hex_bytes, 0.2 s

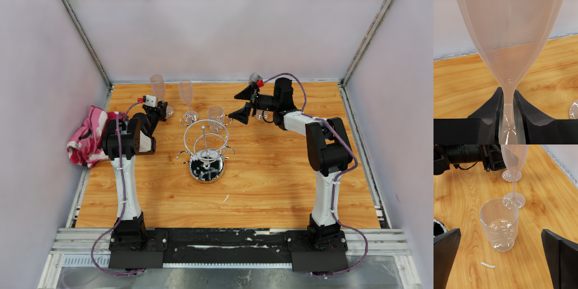R 51 800 649, -96 8 25, 25 4 97, 93. L -256 907 757, 30 -10 95, 95 0 -30, 9. Camera 968, -2 86 51, 100 2 0

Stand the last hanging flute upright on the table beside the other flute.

80080080080080080000080D7FF7FC80380B808FFF
